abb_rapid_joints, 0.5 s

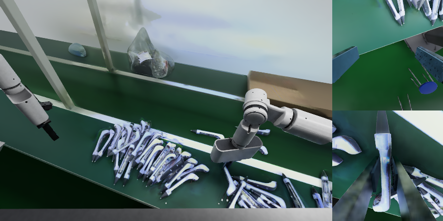R joints -26 67 16 -95 67 97 60, 349 -251 65, 0 0 -100, 13 -99 0, 16. L joints -142 -65 123 -106 -64 131 -16, 411 430 237, -6 -3 -100, -63 -78 6, 94. Torso joints 170. Base. Camera 59 -1 709, 69 -1 -72, 0 -100 1
T_ROB_R: MoveAbsJ [-25.9,66.8,16.0,-95.0,66.8,96.9,59.6], vmax, fine, tool0;
T_ROB_R: g_MoveTo 15.5;
T_ROB_L: MoveAbsJ [-142.1,-64.7,123.1,-106.5,-64.0,131.4,-15.9], vmax, fine, tool0;
T_ROB_L: g_MoveTo 94.0;
Set_torso [170.0];
Set_base [0.0,0.0,0.0];

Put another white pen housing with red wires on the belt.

T_ROB_R: MoveAbsJ [-25.0,66.6,15.8,-91.6,67.1,96.0,51.3], vmax, fine, tool0;
T_ROB_R: g_MoveTo 0.0;
Set_base [-0.2,-0.1,0.0];
